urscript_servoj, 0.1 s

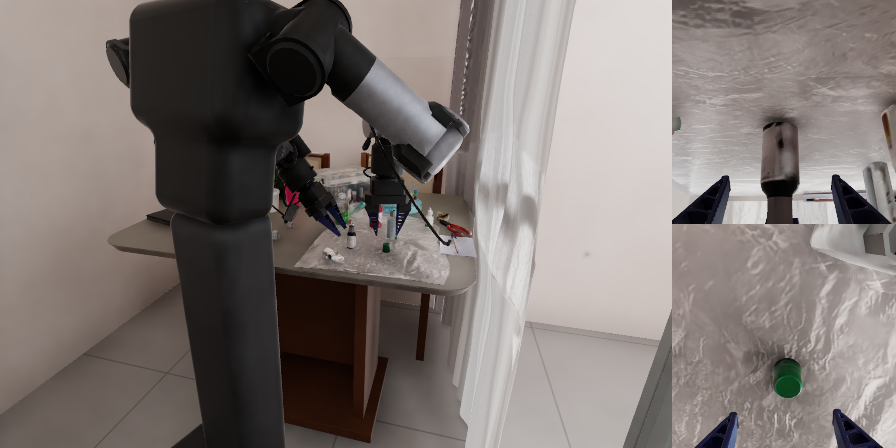R joints -45 -41 40 -100 -53 98 -79, 349 -180 58, 3 3 -100, 64 -76 0, 54. L joints -28 31 -48 -111 39 59 -80, 303 -60 51, 20 -56 -80, 94 34 0, 58. Camera -519 -638 442, 76 55 -35, 59 -81 0
servoj([-0.7857, -0.7166, 0.7010, -1.7482, -0.9266, 1.7079, -1.3721]) # right
rq_move(123) # right
servoj([-0.4804, 0.5345, -0.8422, -1.9424, 0.6863, 1.0277, -1.3951]) # left
rq_move(112) # left

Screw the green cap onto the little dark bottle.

servoj([-0.7783, -0.7107, 0.7118, -1.7243, -0.9147, 1.6868, -1.3863]) # right
rq_move(131) # right
servoj([-0.4394, 0.5346, -0.8475, -1.9028, 0.6909, 0.9204, -1.3496]) # left
rq_move(113) # left
